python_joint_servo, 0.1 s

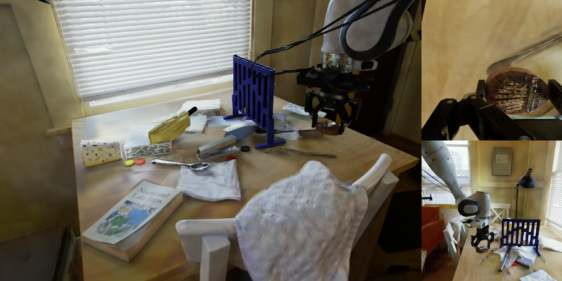R joints 23 6 -21 -148 4 153 88, 444 14 89, -1 0 -100, 100 4 -1, 71. Camera 168 737 445, 64 -60 -47, -70 -71 -5
arm.servo_j([0.408, 0.112, -0.365, -2.580, 0.075, 2.670, 1.528])
arm.gripper.move(0.071)

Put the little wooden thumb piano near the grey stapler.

arm.servo_j([0.468, 0.107, -0.321, -2.574, 0.072, 2.666, 1.642])
arm.gripper.move(0.030)
